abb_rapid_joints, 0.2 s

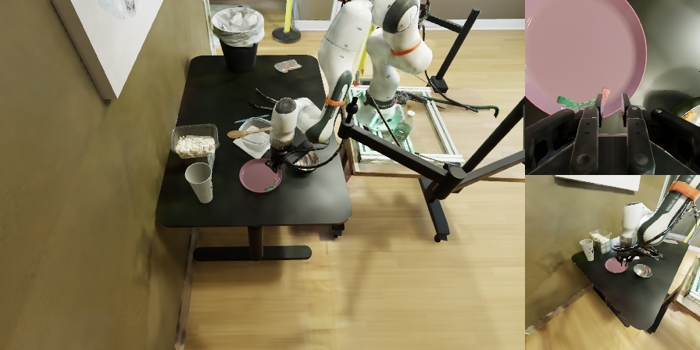R joints 45 30 -9 -129 4 160 75, 439 311 66, 4 -1 -100, -67 -75 -2, 25. Camera 464 1075 1037, 3 -60 -80, -100 -5 0
MoveAbsJ [45.3,29.8,-8.7,-129.3,3.6,159.7,75.3], vmax, fine, tool0;
g_MoveTo 24.8;

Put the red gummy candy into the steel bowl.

MoveAbsJ [44.9,33.6,-7.8,-126.3,4.2,161.1,75.3], vmax, fine, tool0;
g_MoveTo 25.4;
